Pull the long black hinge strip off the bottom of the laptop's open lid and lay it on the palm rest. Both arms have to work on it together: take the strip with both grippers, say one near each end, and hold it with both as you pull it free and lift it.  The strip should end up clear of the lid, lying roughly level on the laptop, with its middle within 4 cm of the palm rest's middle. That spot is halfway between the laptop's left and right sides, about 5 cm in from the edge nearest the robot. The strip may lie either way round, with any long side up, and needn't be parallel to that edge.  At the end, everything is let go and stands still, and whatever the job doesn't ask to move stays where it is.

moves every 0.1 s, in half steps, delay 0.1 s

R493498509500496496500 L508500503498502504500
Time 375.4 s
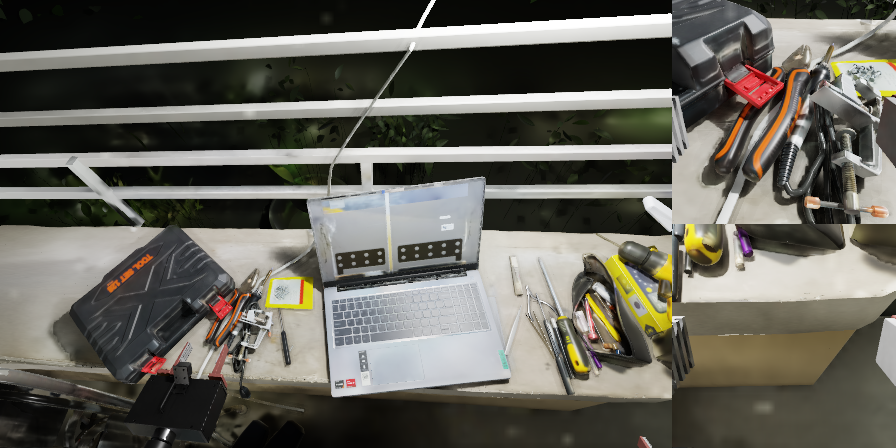C558 R615690253509565575600497491070e616666131 L415687296510539592599497490070e400673159

R482498520499492494500 L521500508499506508500
R479496526499490492500 L523498510499508508500
R481496526499490492500 L523498510497506508500
R480496524501490494500 L523498510497506510500
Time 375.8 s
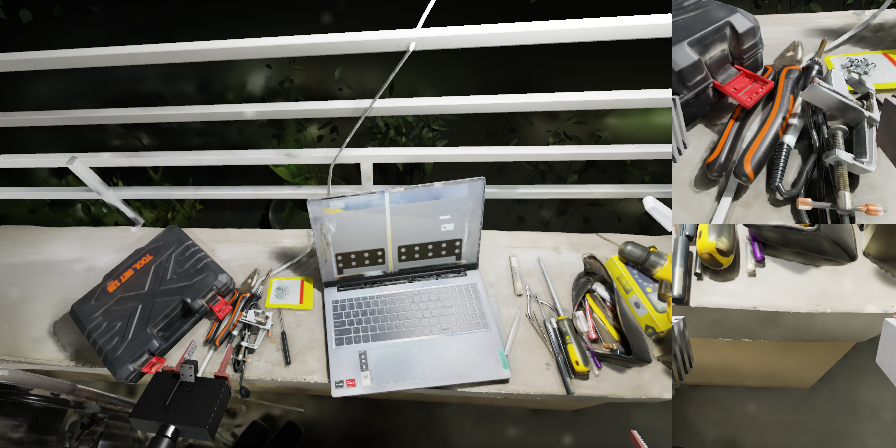C558 R612689257508566575600490497070e616669137 L419687297511542590599504486070e399674161

R484496520501492494500 L521498508499506508500
R484496520499492494500 L519498508499506506500
R480496524499490492500 L523498510497506508500
R481494526499490492500 L525498509497506508500
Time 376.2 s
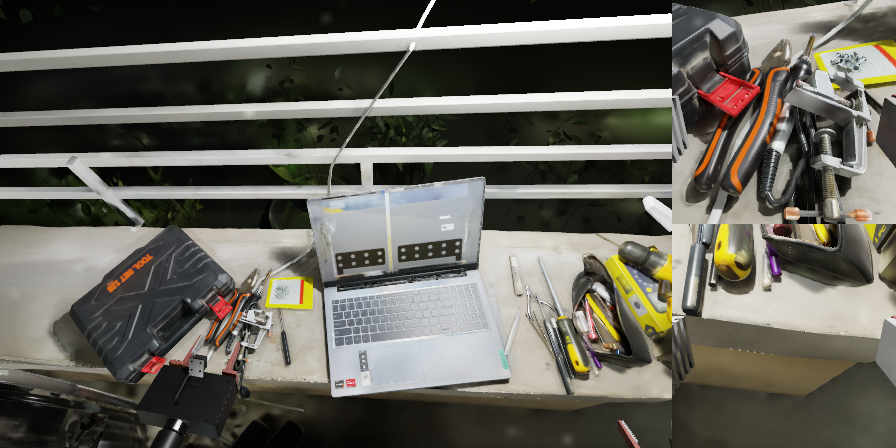C558 R609689260507565575599486503070e617672142 L422687298512544589598510482070e398676165

R482496524499490492500 L523498510499506508500e489508527
R480496524501490492500 L523498510499506510500e485508530
R482496520501492494500 L519498508499506508500
R482496522499492494500 L521498508499506508500
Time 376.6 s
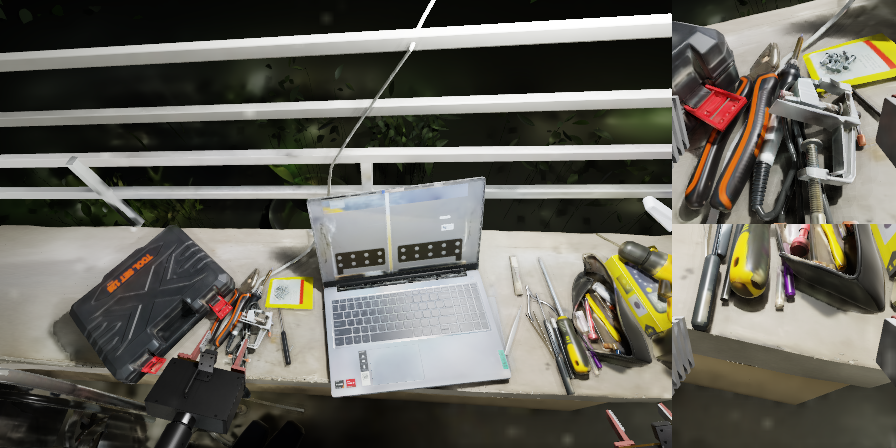C558 R605688265506565576597478511070e618675151 L426686300512546588596517478070e397678172

R482496522499492494500 L523498510497506508500
R480494524499490492500 L525498509497506508500
R480496524499490492500 L525496509499508508500
R481496526501490492500 L523498510497508510500
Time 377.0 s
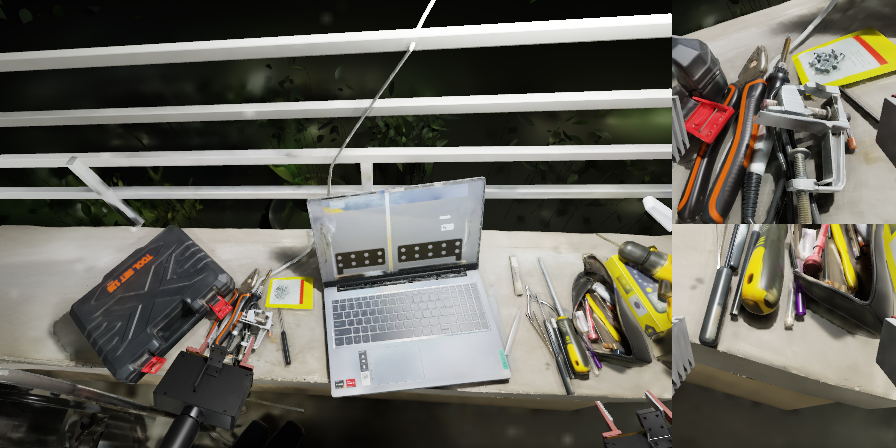C558 R602688270505566575594472518070e618677158 L430686302513548587593523473070e397679177

R482496522499492494500 L521498510499506508500
R482496520499492494460 L521496510499506506460
R480496522501490494460 L523498508497506508460
R480496524499490492460 L525498509499506510460
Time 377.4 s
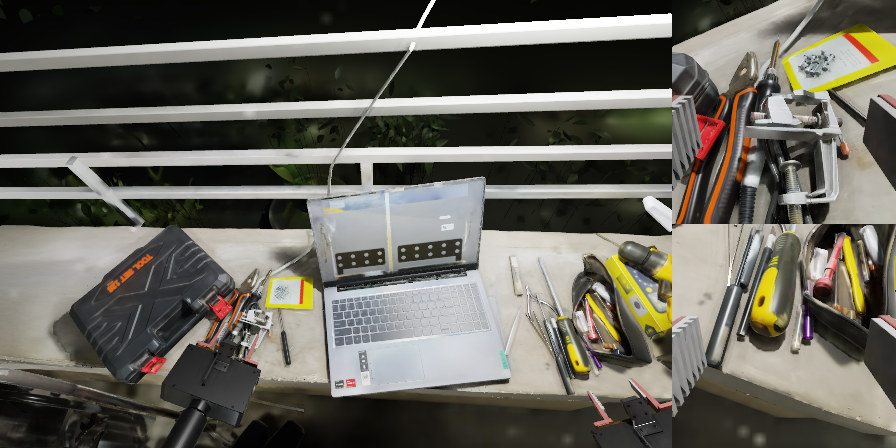C558 R599687274503566575591467525049e617679165 L434686303513551585590529469048e397681183

R480496524499490492462 L525498509499506510462
R479496526499490492475 L525498509497506508475e500504538
R482496522499492494487 L521498508497506506487e498502534
R482496522501492494495 L521496510499506508495
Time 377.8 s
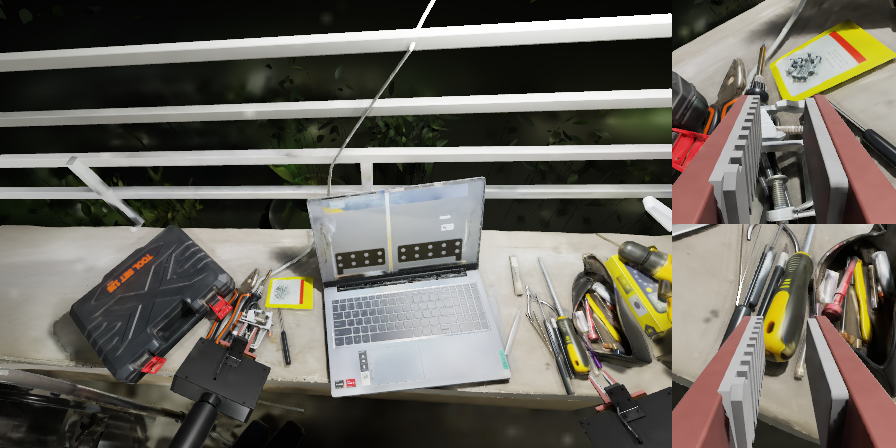C558 R595687279503567575587462531014e617680172 L437685305512553584587535465014e399682189

R480498522499490492500 L523498510499508510500
R480496524499490492500 L525498509497508510500
R480494524501490494500 L525498509497506508500
R480496524499490492500 L525496509499506508500
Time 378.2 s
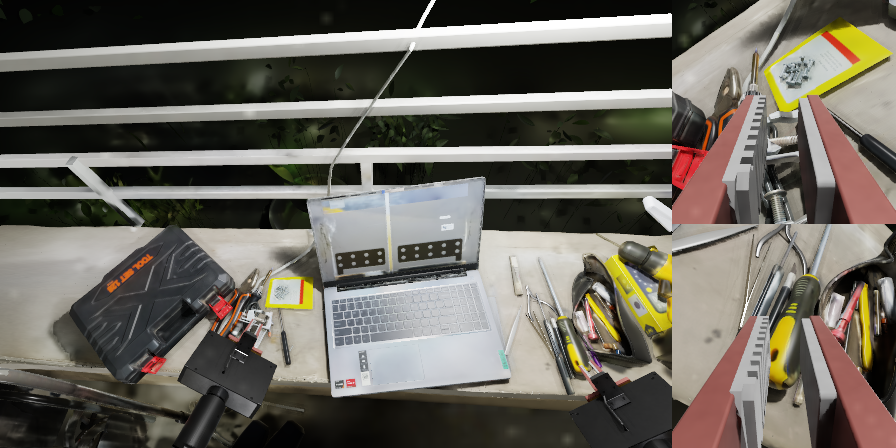C558 R592687283502567574583457537011e617680178 L440685306512556582583541461011e399682195

R482496520499492494500 L523498508499506508500
R482496520499492494500 L521498508499506508500
R480498522499490492500 L523498510497508508500
R479496526501490492500 L525498509497508508500
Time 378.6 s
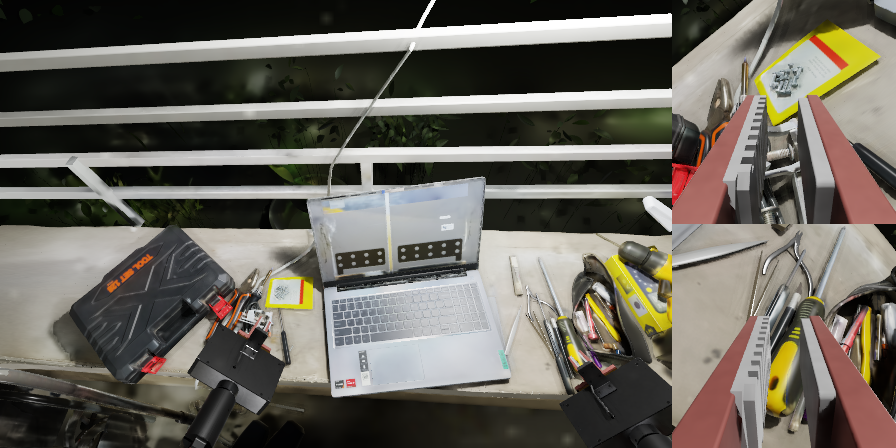C558 R588686288500568574577453543011e616680185 L444685308511558581577546456011e402682201

R480496524499490492500 L525496509499506510500
R478496524499490492500 L525496509499506510500
R482496520499490494500 L523496508499506506500
R482496520499490494500 L523498508497506508500
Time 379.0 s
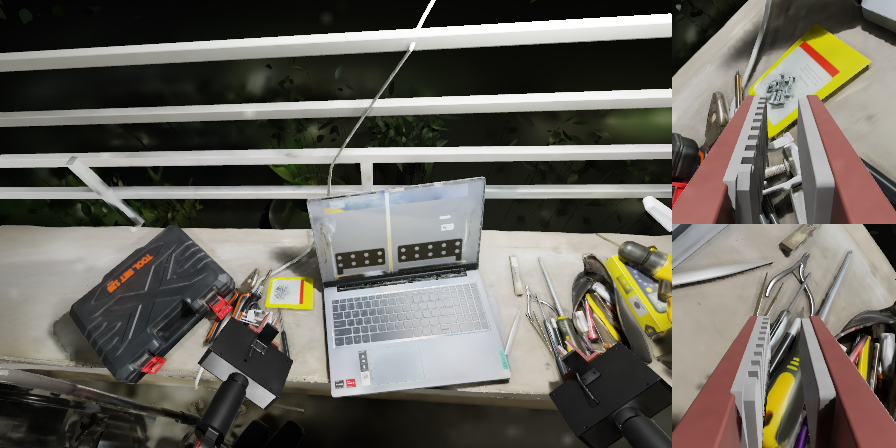C558 R585686292499568573570448549011e615679191 L448685309510560579572550453011e404682207

R480496524501490492500 L523500510497508510500
R480498524501490492500 L525498509499508508500
R480498524499490492500 L525498509499506508500
R478496524499490492500 L525498509497508510500
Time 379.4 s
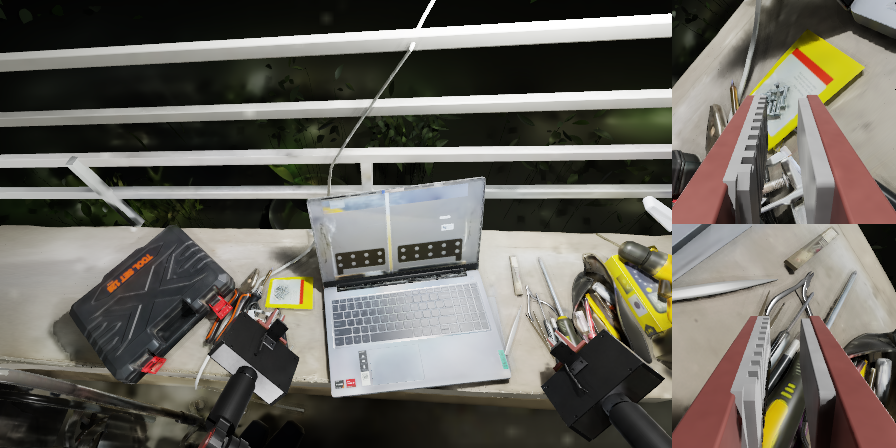C558 R582686297498569573563444554011e615678196 L452685311509562578566555449011e407681212

R482496520499492494500 L521496508497506508500
R482498520499492494500 L523496508499506508500
R482498522499490492500 L525498509499508508500
R480496524499490492500 L525498509497508508500
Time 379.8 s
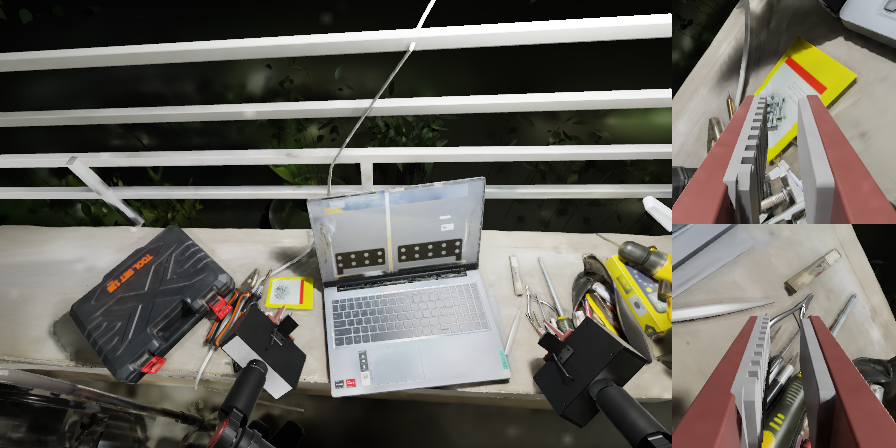C558 R579686301498569572557442558011e614677201 L455685312508564576561558445011e409680216

R478496524501490492500 L525498509497506510500
R478498522501490492500 L525498509499506510500
R482498520499492494500 L523498508499506508500
R484498522499492494500 L521498508499506508500
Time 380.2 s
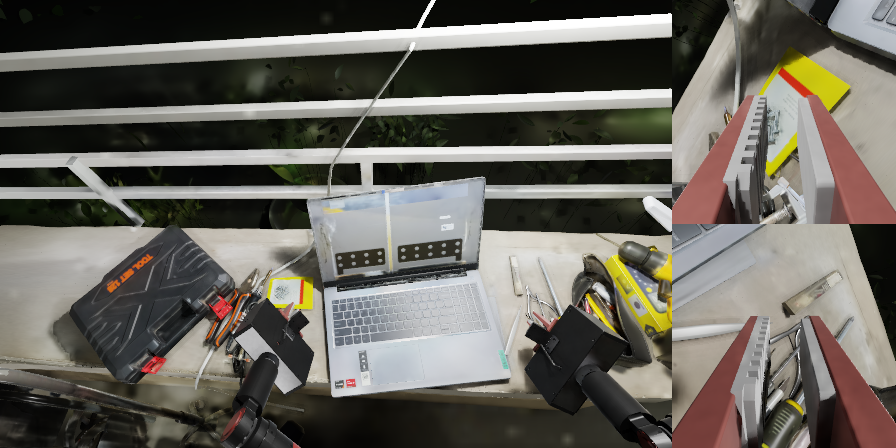C558 R575686305497570571548439563011e612675207 L459685314506566575553561441011e413679222

R482498522499490492500 L523498510499508508500
R480498524499490492500 L525500509497508508500
R478498524499490492500 L525500509497508510500
R478498524499490492500 L525498509497508510500
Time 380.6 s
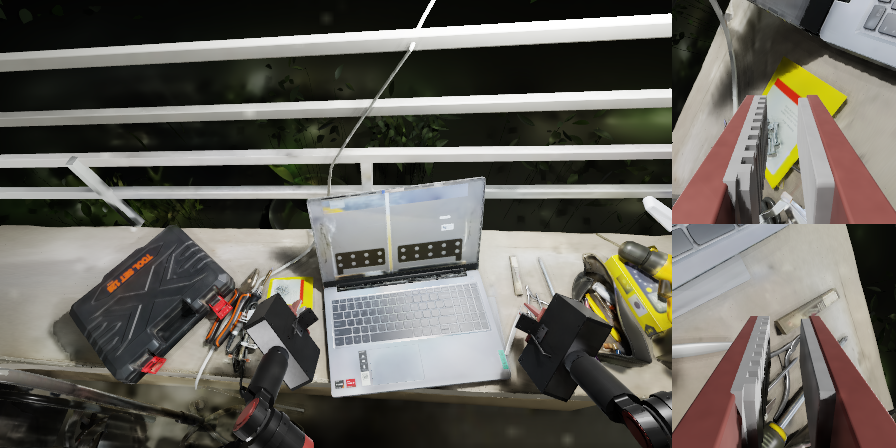C558 R572687310497571570540437566011e611673212 L463686316504568573546563438011e415677226

R482498520499492494500 L523498508499506508500
R482498520501492494500 L521498510499506508500
R480500524501490492500 L523500510497506508500
R480500524499488490500 L525500511497506508500e529492511
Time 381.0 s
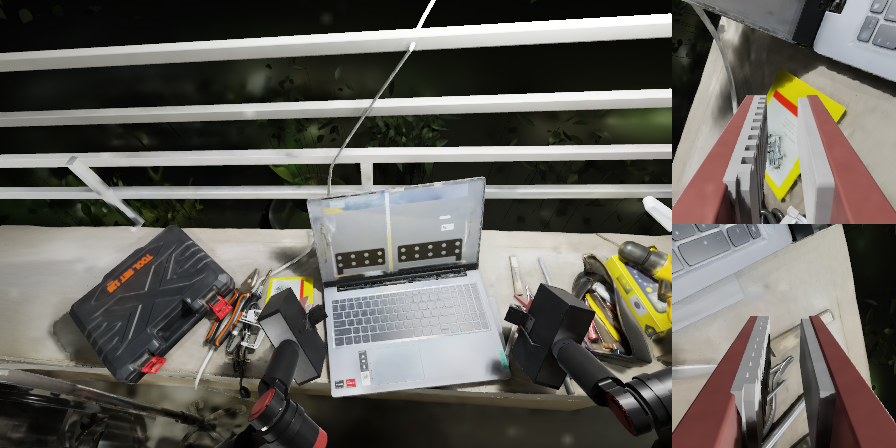C558 R569687314496572570533435569011e610671216 L466686317503570572540565435011e418675230

R480500524499490492500 L525500511499508510500e529492509
R480500524499490492500 L523502510499508510500
R484498520499492494500 L521500508499506508500
R484500522499492494500 L521500510497506508500
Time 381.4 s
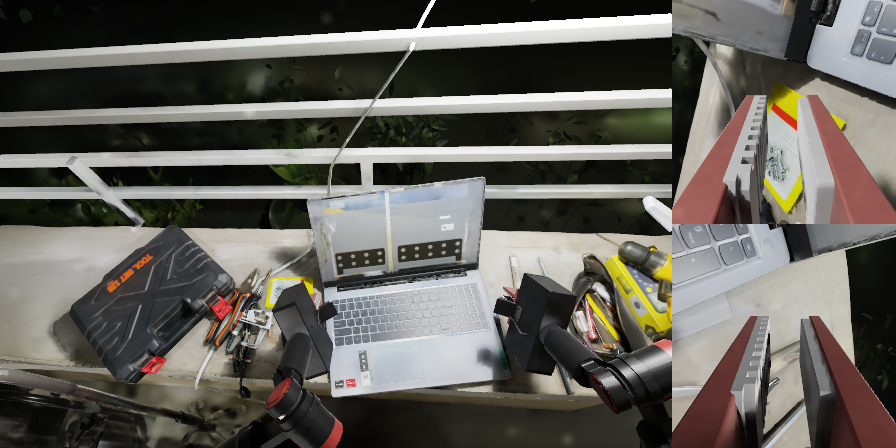C558 R566687319496573568522434572011e608668221 L470687319500571570531567432011e423673232

R482502522499490492500 L521502512497508508500
R482502522501490492500 L521502512499508508500
R480502524501490492500 L521504512499508510500e525490507
R482504524499490492500 L521504510497506510500e527490507
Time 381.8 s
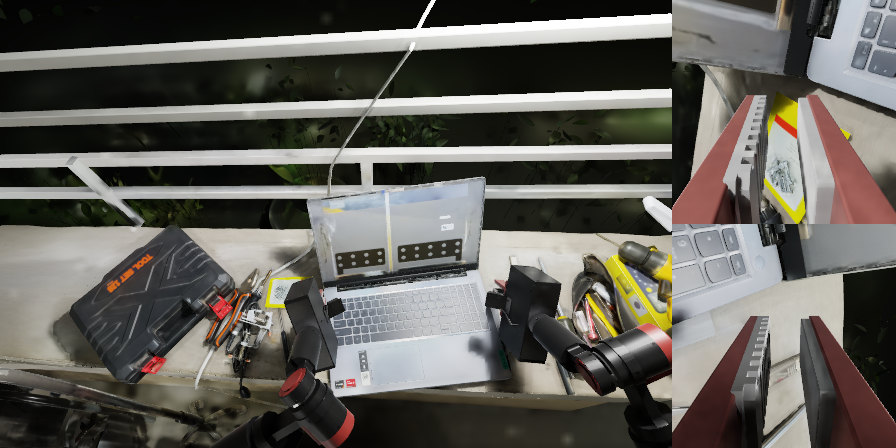C558 R563689324495573568513433573011e607666225 L473689321499573568522567429011e426671235

R484502522499492492500 L521502508497506506500
R486504520499492494500 L517502510499506506500
R486506520499490494500 L515506512499506508500
R488506519499492494500 L515506512499506508500
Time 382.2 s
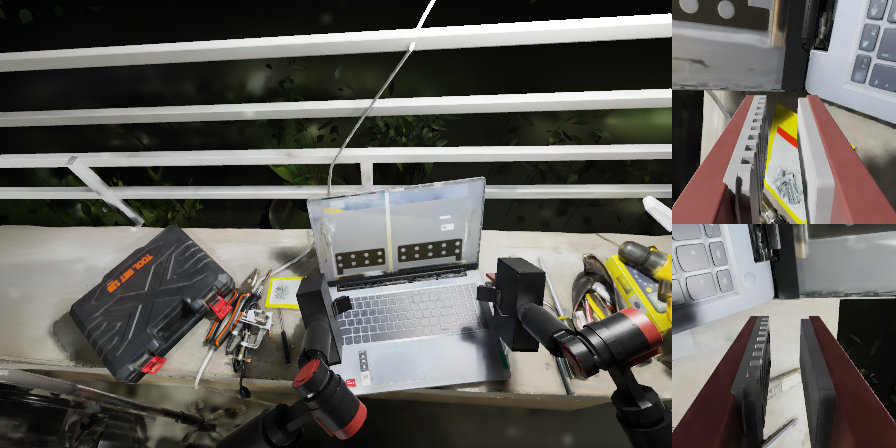C558 R560690328495574567504434575011e605663228 L475690324496574567516567428011e429669237

R490506517499494494500 L513506511499506508500
R490506515501494494500 L513504509499506506500
R491504513502494496500 L513502507498504504500e516494500
R491504513500494496500 L511504507498504504500e518496498
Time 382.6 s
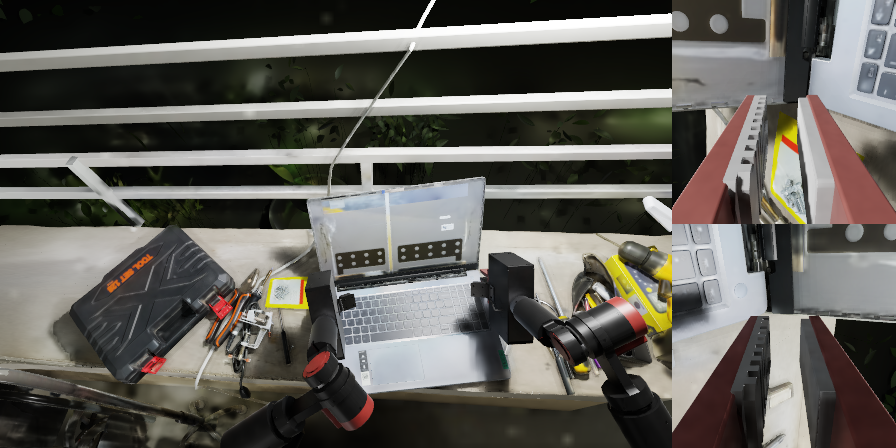C558 R559692331495575566498434575011e604662230 L477691325495574567511567426011e430668239

R491502513500496496500 L511504507498504504500
R491502511500496496500e484498504 L511502507498504504500
R493500507e486502499 L511498505
R495502507 L507500505
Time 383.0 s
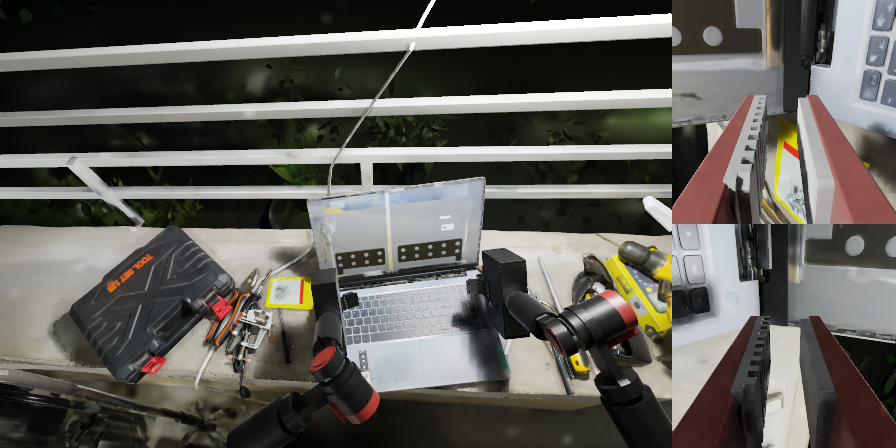C558 R557693333495575566494434575011e602661231 L478692327493575566508566425011e432667239

R497504506 L507504505
R497504506 L507504505
R497502506 L507502505
R496502504 L507502505
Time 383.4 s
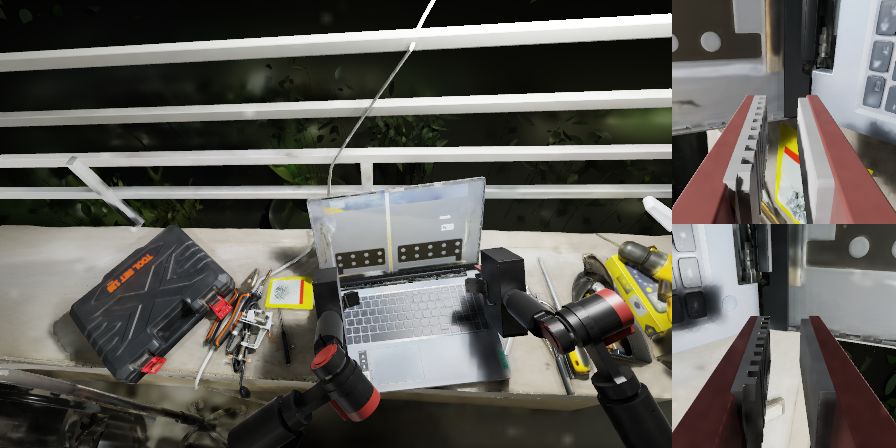C558 R557694334495575565494434575011e601661231 L478693327494575566507566425011e432667240

R496502504 L507502505
R497502506 L506502503
R497502506e485504495 L504502504
R496502504e485506495 L507502505
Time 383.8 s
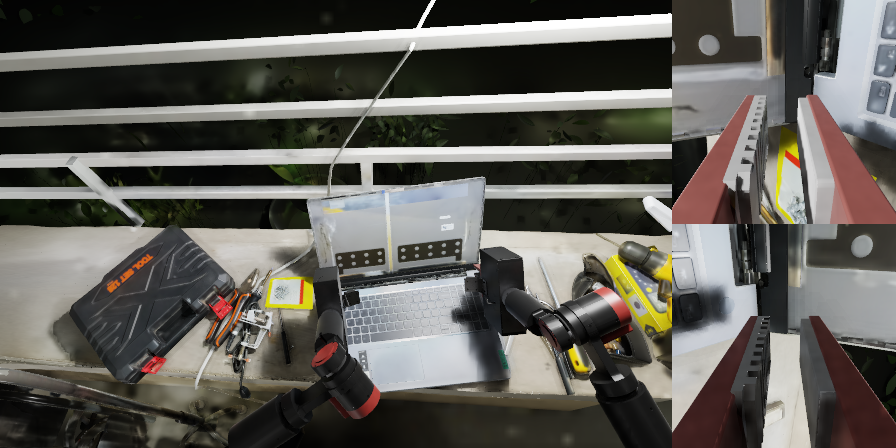C558 R557695335495575566493434575011e601661231 L478694328494575566507566425011e432667240

R494504503 L507504505
R496502504 L507504505
R497502506 L506502503
R497502506 L504502504
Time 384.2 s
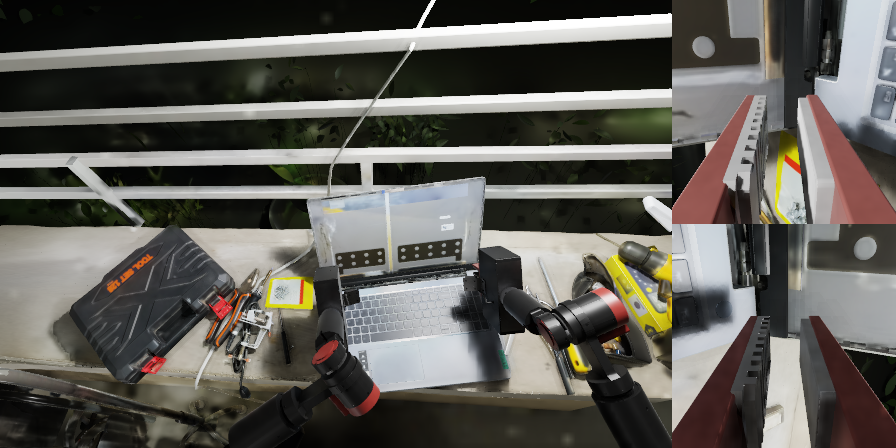C558 R557696336495575565494434575011e599661231 L478695329494575566507566425011e432667240

R496504504 L507502505
R496500502 L506500503
R496498502 L506498501
R496498502 L506498499
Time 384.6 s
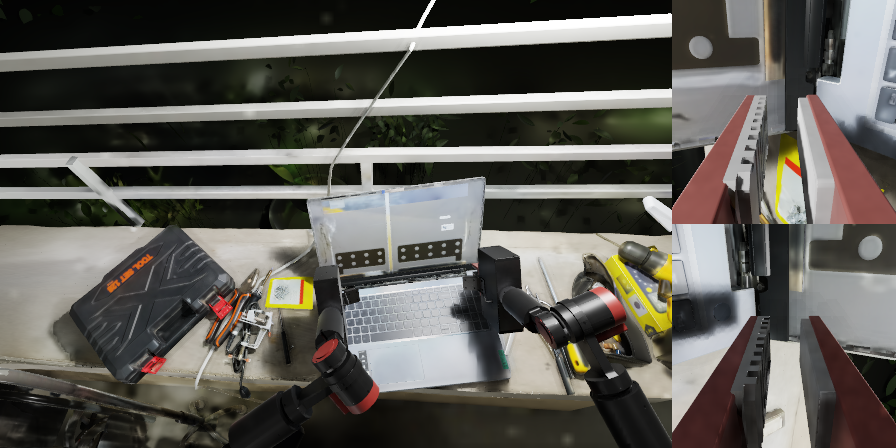C558 R557697336495575565494434575011e599661231 L478696330494575566507566425011e432666240

R496498500 L506498499
L506498501
L506498501
L504498500
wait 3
R502510504 L496510502502500502500
R505518508 L490520503
R505520506 L488522503
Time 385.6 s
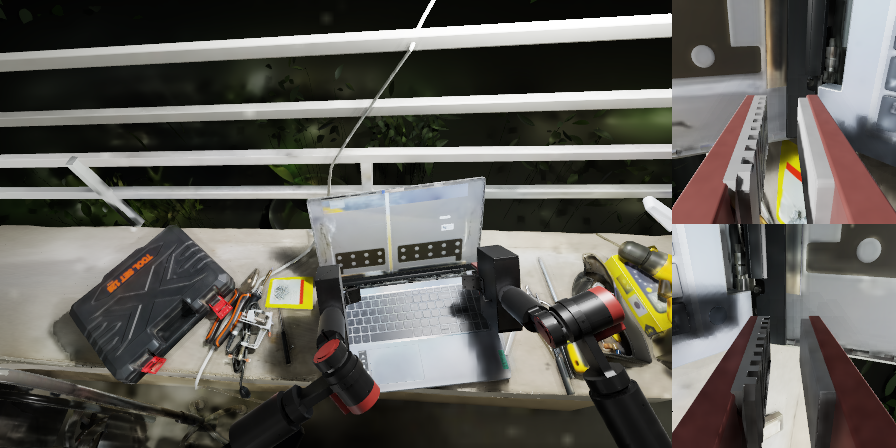C558 R557698337495575566494434575011e599661231 L478697330494574567507567426011e431667240

R503520506502500500500 L490522503502502500500
R503516506 L492518503
R501512508 L493514507
R499508512 L497508512
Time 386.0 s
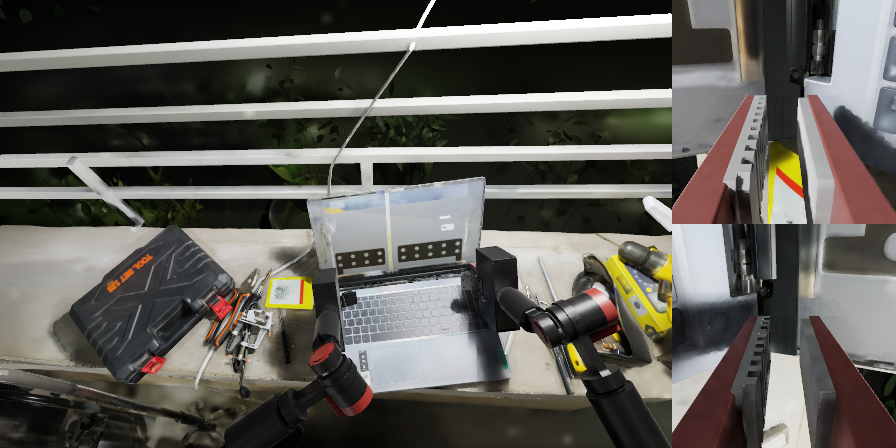C558 R558701338495575566494433574011e599662231 L477701331495574567506567426011e429668239

R499506514 L499506514
R499504514 L499504512
R499502508 L499502508
R499504506e488502497 L499504508
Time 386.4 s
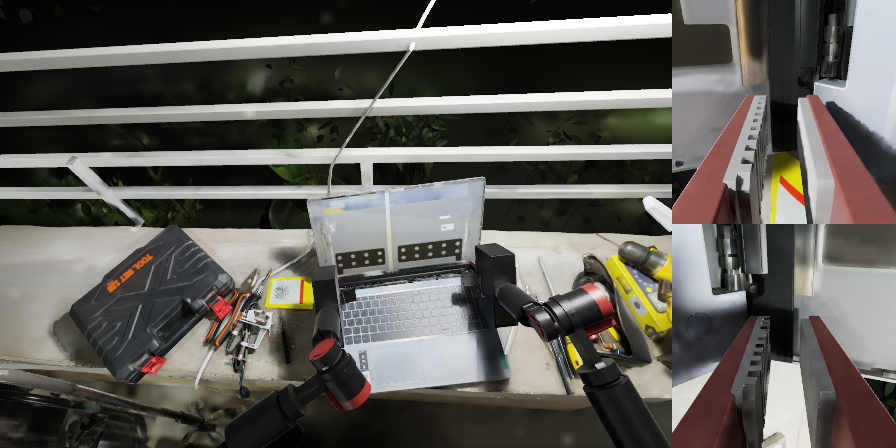C558 R558703341495575566494433574011e598661232 L476703334494574567506568427011e428668240

R499504508e486502497 L501504508
R498504504 L500502504
R500504502 L500502502
R500504502 L500504502
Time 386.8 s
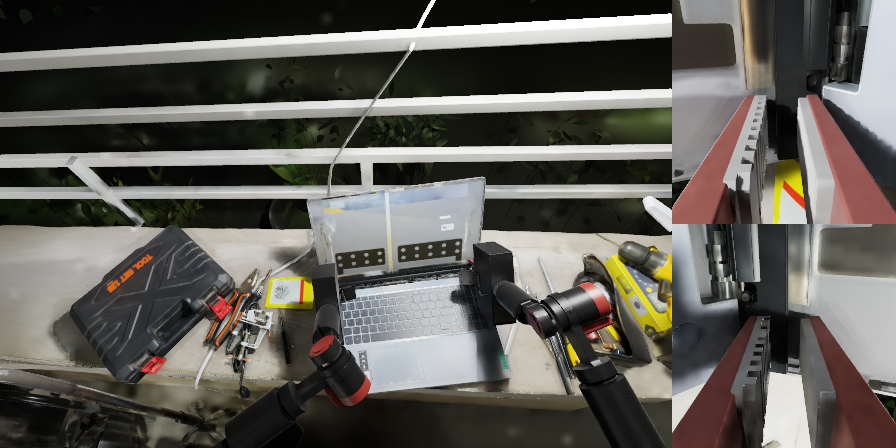C558 R557703342495575566494433574011e596660232 L476703335494574567506568427011e428667241

R500504498 L500506498
R500506496 L500506496
R500506496 L500506496
R500504496 L502506496
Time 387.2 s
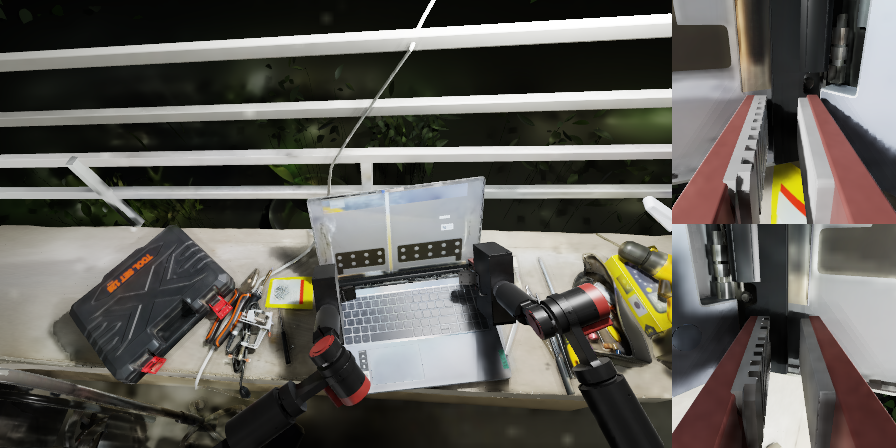C558 R557703342495574567494433574011e596661231 L476704335494574567506568427011e428667240

R502506496 L502506496
R502508496 L500506496
R500506496 L500504496
R500506496 L500506496
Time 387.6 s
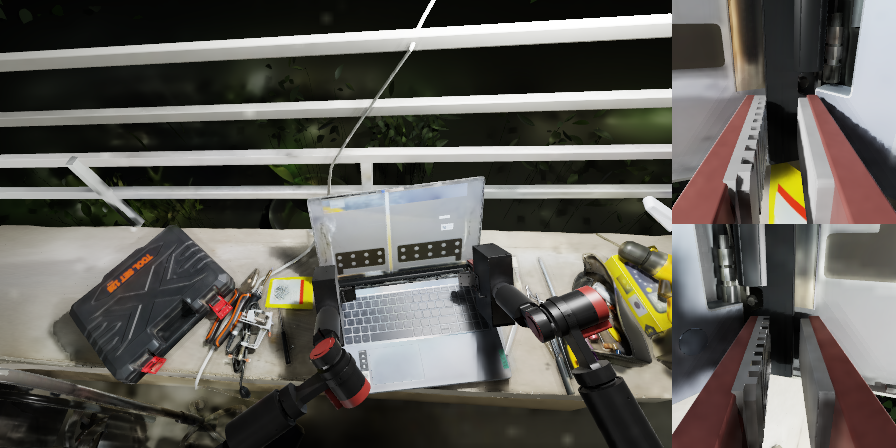C558 R557704342494574567493432573011e596661231 L476704335494573568506568427011e428668240

R502506496 L502506496
R502504496490500499500 L501506494488500499500
R502502496478500498500e475470529 L501504494478500498500
R502500496474500497500e470458537 L502500496474500497500
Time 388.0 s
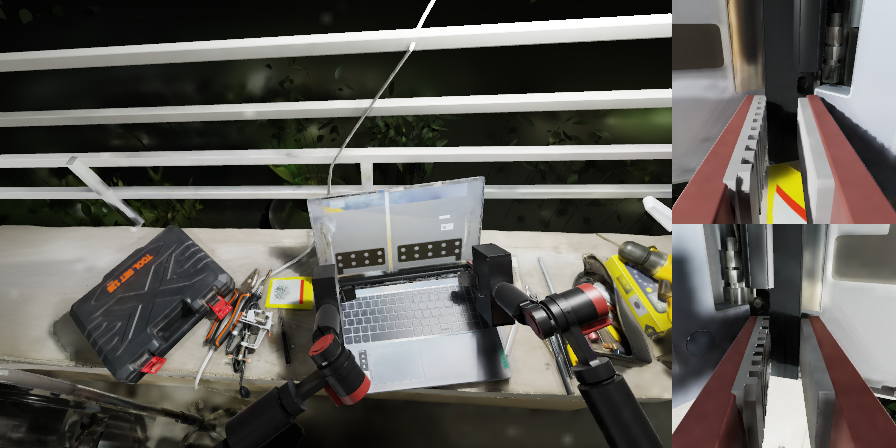C558 R557704342494578562493438578011e594659233 L476704334495577563507563423011e430666242

R497500494474500499500 L502500496474500497500
R500498500486500499489 L502500498484500500489
R498496504498500500489 L500498502496500500489
R502500500498500498495 L500502498498500500495
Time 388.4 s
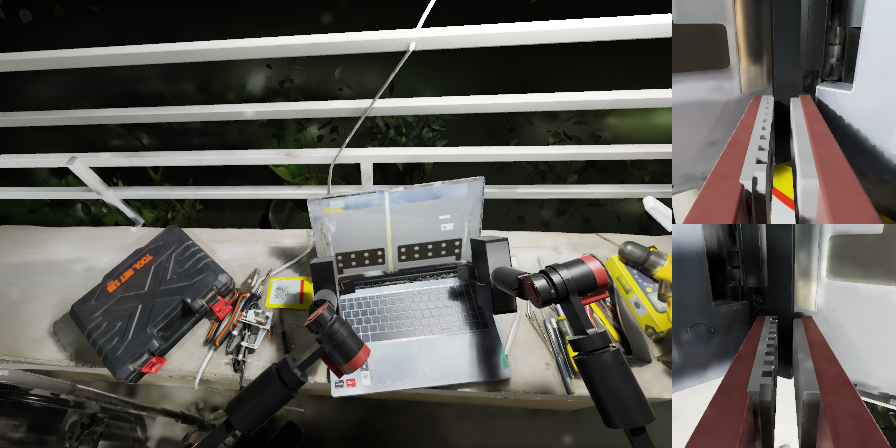C558 R557704342495584553493446584005e591652239 L476704335495584554507554416005e432662246

L500504496
L502504498
L502502498
R500504498 L500504496
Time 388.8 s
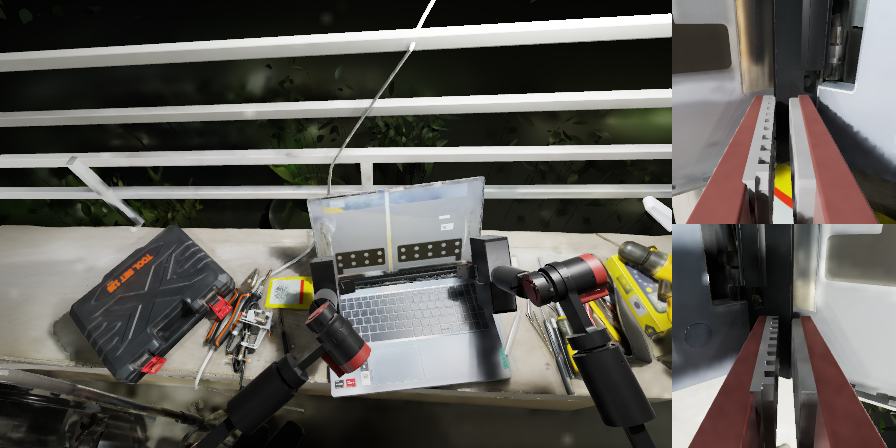C558 R557704342495585553493447584005e591652239 L476704335495584554507554416005e433661246

L500504496
L502504496
L502504496
L500502498
hold
L500504496
L502504496
L502504496
L500504498
R502494496 L500498496
R501486494 L499490494
R499490494 L500492496
R502496498 L500498496
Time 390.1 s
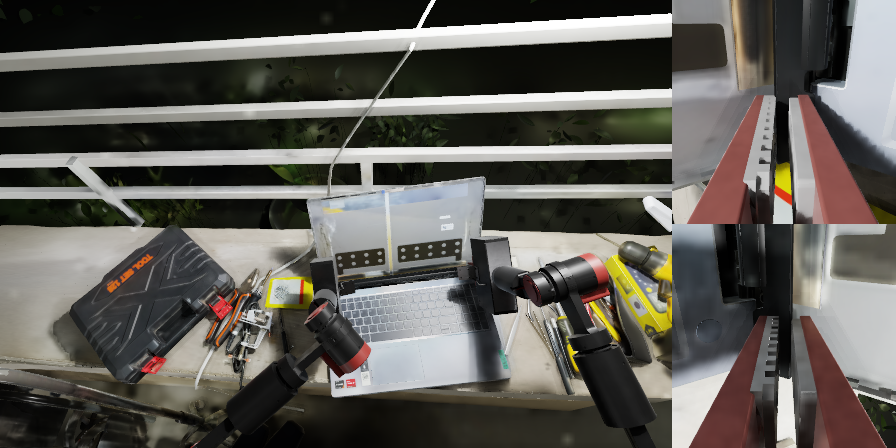C558 R557703341496585552493448585005e591652239 L476703334495585552507553415005e433661246

R502502500 L500502498
R500504500 L500506500
R500506502e485506493 L500506500
R500506502e485506493 L500506502
